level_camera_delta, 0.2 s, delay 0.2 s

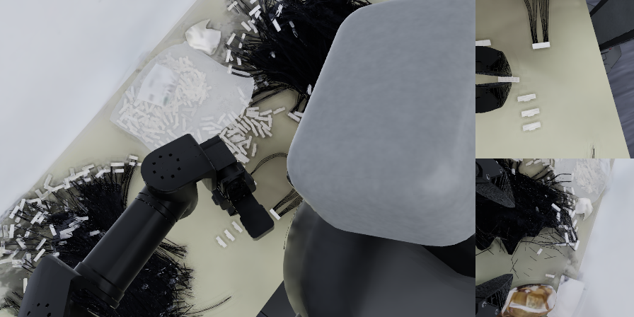R 256 693 515, -54 83 16, 29 0 96, 92. L 9 903 44, 15 95 -26, -84 -1 -54, 6. Camera 937, 0 99 17, 100 0 0

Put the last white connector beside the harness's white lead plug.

L509516481501478499494
